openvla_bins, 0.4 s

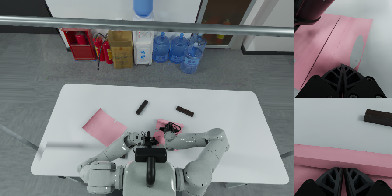R 176 224 1375, 7 -32 95, 99 11 -3, 0. L 82 345 1295, 73 26 64, 9 88 -47, 0. Camera 1277, 3 -55 -83

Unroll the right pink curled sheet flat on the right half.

127 129 128 128 127 128 0 128 128 128 128 128 128 0
